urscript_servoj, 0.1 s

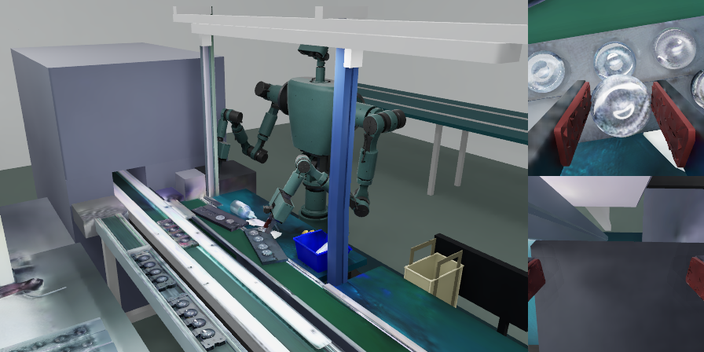R joints 112 -84 70 123 10 -126 -156, 323 -408 105, 28 1 -96, 3 -100 0, 86. L joints -88 -98 134 -124 15 99 -10, 420 216 62, 44 -21 -87, -44 -90 0, 35. Camera 1325 1549 863, -52 -78 -34, -83 55 0
servoj([1.9615, -1.4652, 1.2227, 2.1473, 0.1760, -2.2054, -2.7284]) # right
rq_move(0) # right
servoj([-1.5378, -1.7023, 2.3353, -2.1627, 0.2591, 1.7208, -0.1727]) # left
rq_move(152) # left

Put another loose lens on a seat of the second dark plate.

servoj([-1.5960, -1.7882, 2.4173, -2.0647, 0.2898, 1.7296, -0.2056]) # left
rq_move(185) # left
